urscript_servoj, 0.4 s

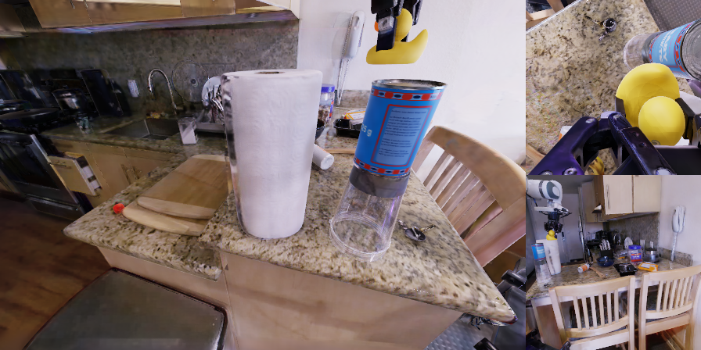R joints 4 5 11 -82 9 78 9, 501 178 308, -21 10 -97, -10 99 12, 49. Camera 328 543 303, 70 -49 -53, -58 -81 -2
servoj([0.0712, 0.0813, 0.1936, -1.4376, 0.1511, 1.3609, 0.1576])
rq_move(113)

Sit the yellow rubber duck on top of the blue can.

servoj([0.1148, 0.0298, 0.2262, -1.4413, 0.1823, 1.3333, 0.3845])
rq_move(227)
